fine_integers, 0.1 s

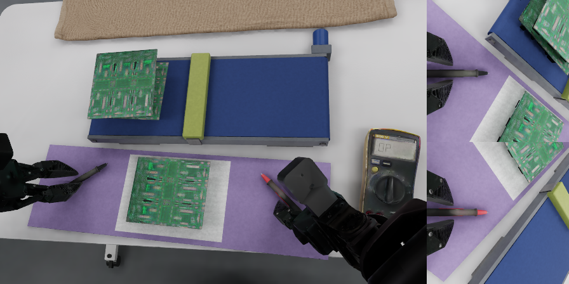R 316 -204 22, 42 40 -82, 70 -71 1, 23. L 344 230 19, 31 -48 -82, -84 -54 0, 23. Camera 156 -200 752, 34 18 -92, 7 -98 -17
31618,-20406,2204,-25897,-10588,-8259,2316,34381,22966,1855,24175,-13116,7552,2335

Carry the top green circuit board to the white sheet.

31607,-20405,1885,-25905,-10553,-8245,2276,34363,22843,1640,24136,-13105,7560,2324
